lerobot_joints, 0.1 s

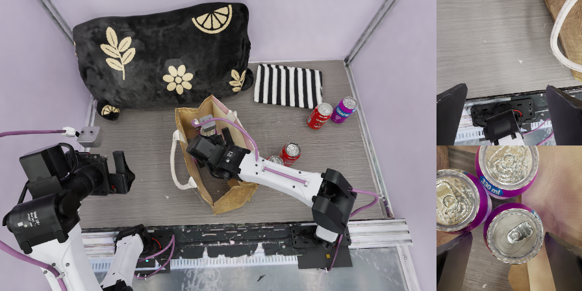R joints 59 109 87 -35 31 30, 294 48 118, 68 13 -72, 30 -95 10, 77. L joints 15 56 87 -85 18 13, 170 307 298, 62 -15 -77, -9 -99 12, 85. Camera -1 36 910, 37 0 -93, -4 -100 -2
{"right_j1.pos": 59.0, "right_j2.pos": 108.8, "right_j3.pos": 86.6, "right_j4.pos": -34.9, "right_j5.pos": 31.0, "right_j6.pos": 30.3, "right_grip.pos": 90, "left_j1.pos": 14.7, "left_j2.pos": 55.9, "left_j3.pos": 86.7, "left_j4.pos": -84.8, "left_j5.pos": 17.7, "left_j6.pos": 12.5, "left_grip.pos": 100}

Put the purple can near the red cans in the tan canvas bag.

{"right_j1.pos": 58.3, "right_j2.pos": 110.8, "right_j3.pos": 87.1, "right_j4.pos": -35.7, "right_j5.pos": 31.2, "right_j6.pos": 30.4, "right_grip.pos": 96, "left_j1.pos": 14.7, "left_j2.pos": 55.9, "left_j3.pos": 86.7, "left_j4.pos": -84.8, "left_j5.pos": 17.7, "left_j6.pos": 12.5, "left_grip.pos": 100}
